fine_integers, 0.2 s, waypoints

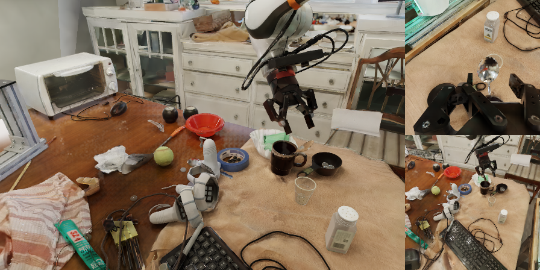R 469 -119 182, -57 42 -71, 67 73 -11, 63. Camera 371 526 523, 46 -73 -51, -85 -52 -2
46931,-11906,18185,-9139,-21885,-2291,6279

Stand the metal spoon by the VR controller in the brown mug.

49292,-12565,20326,-8895,-22514,-2221,6204
